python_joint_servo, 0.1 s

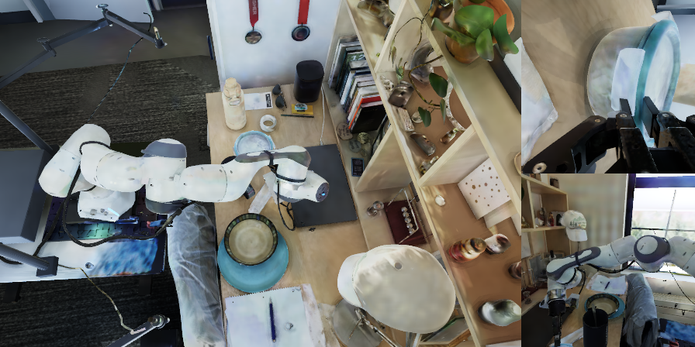R joints -29 68 38 -65 8 90 -39, 613 104 79, -48 69 -55, -32 44 84, 18. Camera 543 -564 1273, 3 46 -89, 100 -7 0
arm.servo_j([-0.514, 1.187, 0.658, -1.142, 0.147, 1.565, -0.689])
arm.gripper.move(0.018)

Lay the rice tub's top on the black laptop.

arm.servo_j([-0.524, 1.097, 0.655, -1.233, 0.134, 1.624, -0.674])
arm.gripper.move(0.000)
